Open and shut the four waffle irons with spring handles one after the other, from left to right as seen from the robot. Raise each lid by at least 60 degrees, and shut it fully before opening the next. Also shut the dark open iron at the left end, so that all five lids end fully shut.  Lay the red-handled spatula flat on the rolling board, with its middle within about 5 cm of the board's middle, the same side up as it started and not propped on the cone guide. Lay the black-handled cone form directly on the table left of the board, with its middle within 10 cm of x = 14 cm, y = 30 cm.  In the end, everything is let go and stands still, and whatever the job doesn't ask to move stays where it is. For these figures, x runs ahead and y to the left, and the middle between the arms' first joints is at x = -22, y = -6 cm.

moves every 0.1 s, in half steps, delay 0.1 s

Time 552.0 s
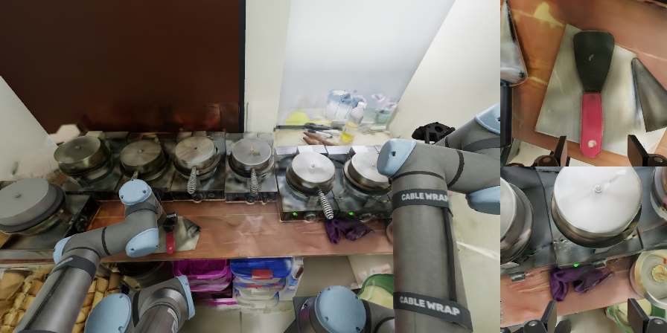C545 R618627359504594534599500487068 L418696353494598516593500536059

hold
hold
hold
hold
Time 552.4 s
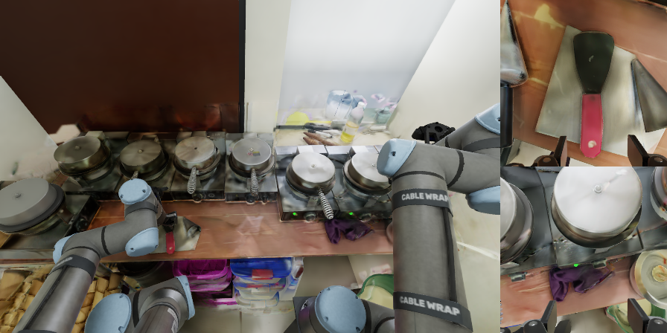C545 R618627359504594534599500487068 L418696353494598516593500536059

hold
hold
hold
hold
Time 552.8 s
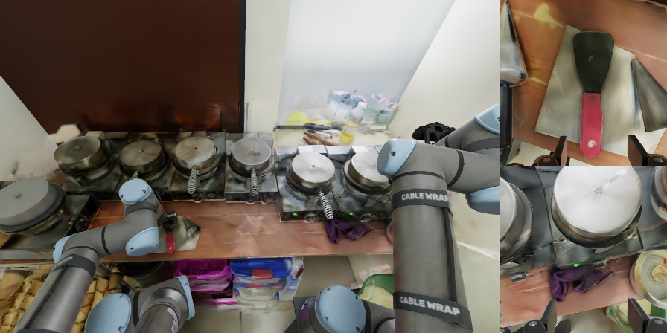C545 R618627359504594534599500487068 L418696353494598516593500536059

hold
hold
hold
hold
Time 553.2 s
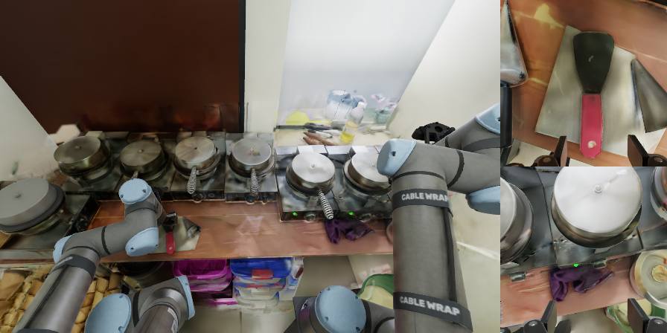C545 R618627359504594534599500487068 L418696353494598516593500536059

hold
hold
hold
hold
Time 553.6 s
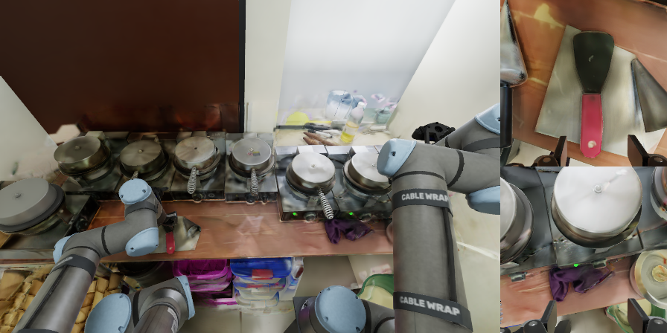C545 R618627359504594534599500487068 L418696353494598516593500536059

done
